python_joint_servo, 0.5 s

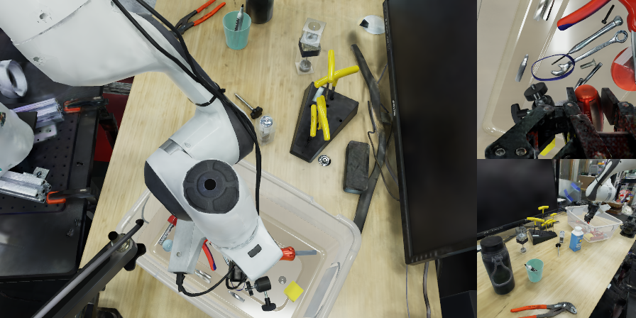R joints -13 33 -14 -118 27 157 -40, 548 -298 53, 14 -4 -99, 19 98 -1, 32. Camera 517 -466 815, 3 45 -89, 100 -6 0
arm.servo_j([-0.226, 0.568, -0.251, -2.055, 0.475, 2.735, -0.701])
arm.gripper.move(0.032)

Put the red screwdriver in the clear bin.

arm.servo_j([-0.229, 0.623, -0.243, -2.025, 0.507, 2.778, -0.743])
arm.gripper.move(0.000)
